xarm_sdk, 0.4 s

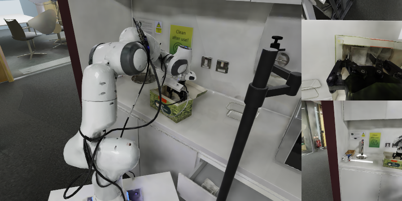R 403 476 91, -7 9 -99, -60 79 11, 77. Camera 88 -499 717, 14 84 -52, 99 -17 0
arm.set_servo_cartesian([403.2, 476.3, 91.2, 173.8, -0.1, -143.0])
arm.set_gripper_position(748)

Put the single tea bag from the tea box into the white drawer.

arm.set_servo_cartesian([403.9, 477.1, 71.1, 173.8, -0.2, -142.8])
